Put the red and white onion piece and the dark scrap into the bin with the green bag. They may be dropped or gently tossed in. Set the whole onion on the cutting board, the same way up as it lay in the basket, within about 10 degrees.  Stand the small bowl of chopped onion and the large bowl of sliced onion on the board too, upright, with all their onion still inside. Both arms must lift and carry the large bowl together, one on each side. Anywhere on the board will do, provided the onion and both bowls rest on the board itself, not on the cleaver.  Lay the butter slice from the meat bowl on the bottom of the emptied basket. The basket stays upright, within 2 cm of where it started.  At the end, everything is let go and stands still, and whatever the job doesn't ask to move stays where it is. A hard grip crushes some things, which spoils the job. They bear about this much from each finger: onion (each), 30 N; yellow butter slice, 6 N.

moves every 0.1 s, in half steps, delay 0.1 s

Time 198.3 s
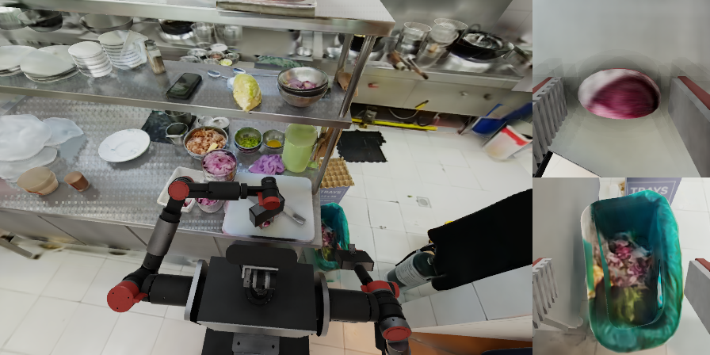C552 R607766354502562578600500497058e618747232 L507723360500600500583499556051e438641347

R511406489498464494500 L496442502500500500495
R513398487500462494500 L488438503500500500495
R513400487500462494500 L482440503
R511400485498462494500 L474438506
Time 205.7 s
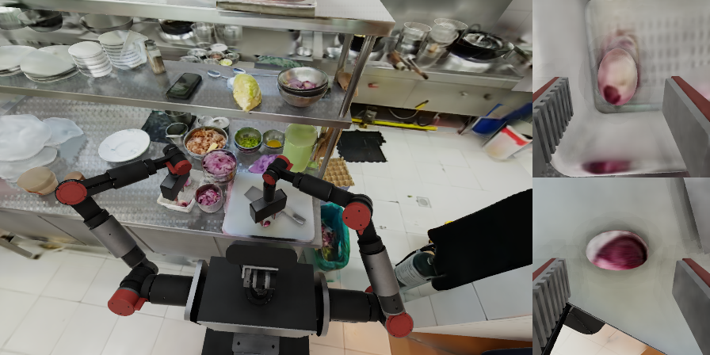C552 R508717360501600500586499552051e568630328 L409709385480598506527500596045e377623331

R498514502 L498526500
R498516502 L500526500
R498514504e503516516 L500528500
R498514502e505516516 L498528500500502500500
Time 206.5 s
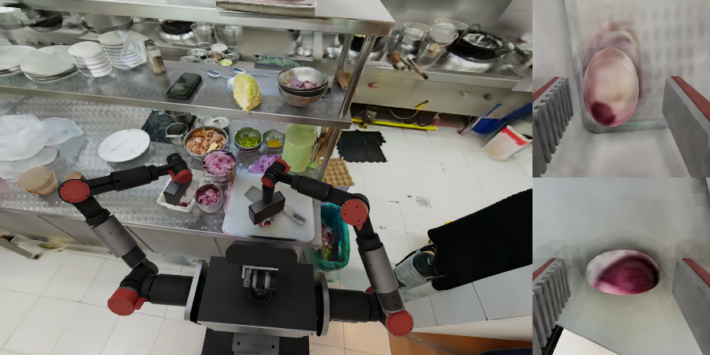C552 R506722360500600500586500552051e568633331 L409720386480598507529499596045e376626334

R500512500 L500526500
R500510500 L500522500
R500510500 L500516500
R500508498 L500512500
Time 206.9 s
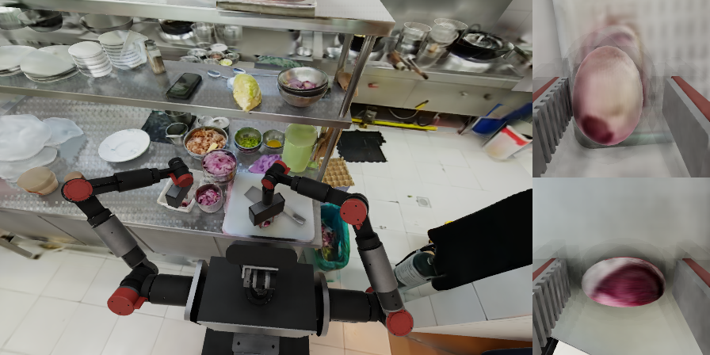C552 R506724360500600500586500552051e568634332 L409724386480598507529499596045e376628335

R500504498498500500495 L500506500500500500495
R498500500498500500495 L500502500500500500495
R498500500500500500492 L500500500500500500492
R500502500500498500492 L500500500500500500492
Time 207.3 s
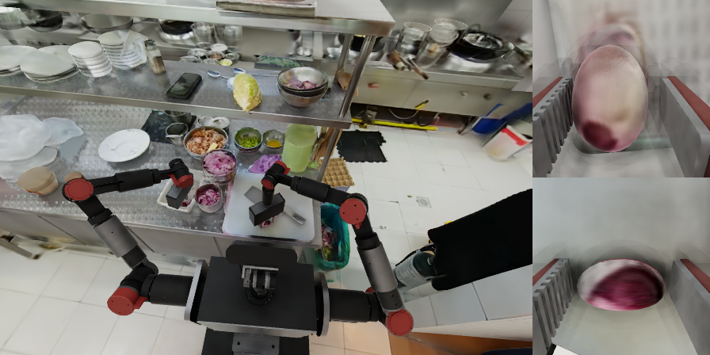C552 R507725361500600500586500551045e568635332 L409725386480598507529499596038e376628336

R500500500500498500492 L500500500500500500492
R500500498500500500492 L500500500500500500492
R498502500500500500492 L500500500500500500492
R498502500500500500492 L500500500500500500495
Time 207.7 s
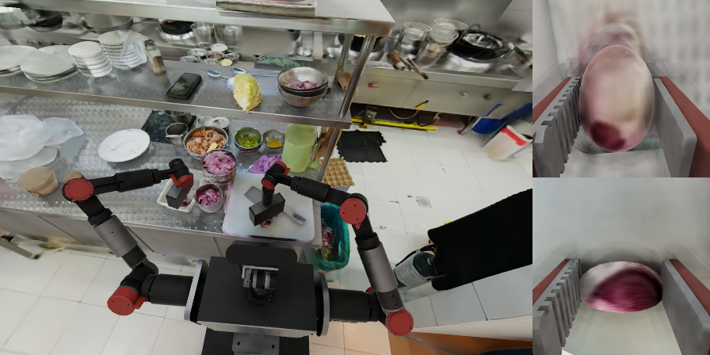C552 R507725361500600500586500552038e568635332 L409725386480598507529499596033e376628336

R500500498500500500495 L500500500500500500495
R500500500500500500495 L500500500500500500506
R500482500500500500506 L500478500
R500462498 L500458500
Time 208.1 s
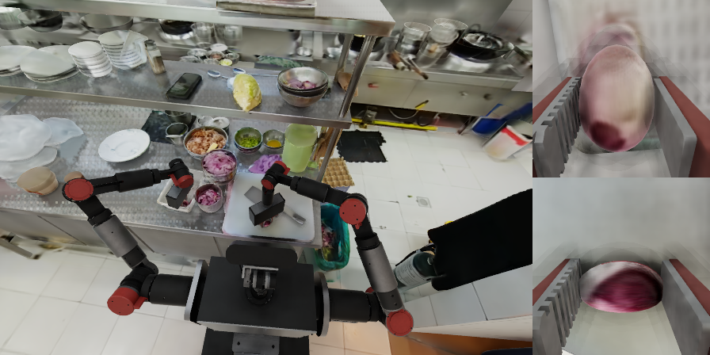C552 R507725361501600500586500551038e568634331 L408725385480598506529500596033e376628335

R502442500 L500434500
R502430500 L500416500
R516424501 L512410501
R530426500 L526410500
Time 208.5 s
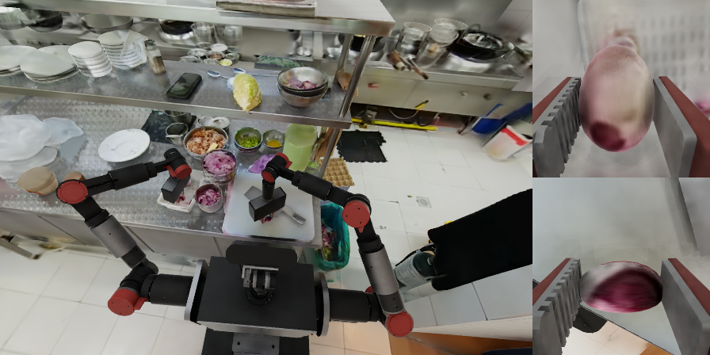C552 R508713360501600500586500552038e569631329 L409711385480598506528500596033e377624332

R542434501 L542420501
R546444499 L552432500
R528468500 L532464500
R508490499 L508492499
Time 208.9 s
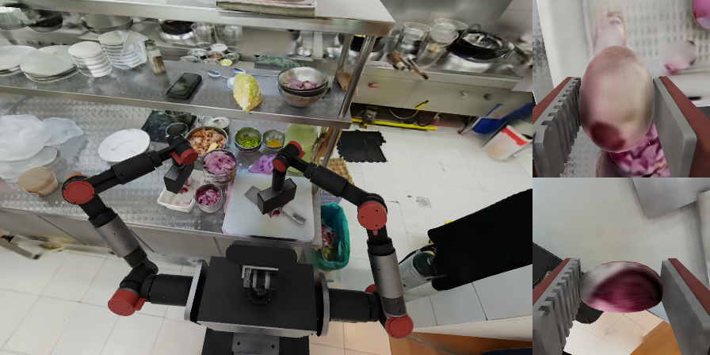C552 R515700361501600500586500551038e574625325 L417696386480598507528499596033e385620330

hold
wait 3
R509500507502502500500e510498501
R534498530506510502500e530494504
R570496557512520501500e557490506
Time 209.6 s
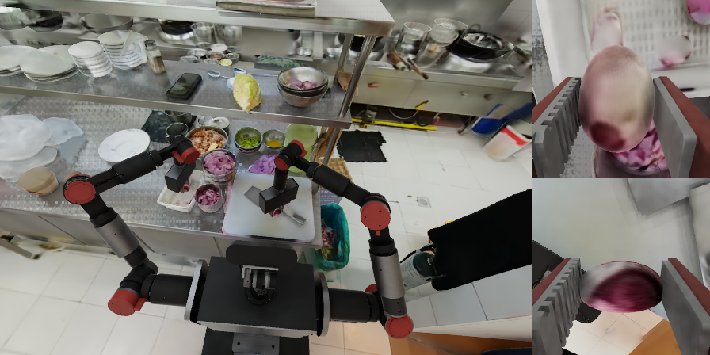C552 R517699361500600501586499550038e578624325 L418695386481598507528499596033e386619330

R608494579516528499500e581490504
R639496591518536499500e600492501
R665500593520542501500e620494496
R686508585522544502500e635502485
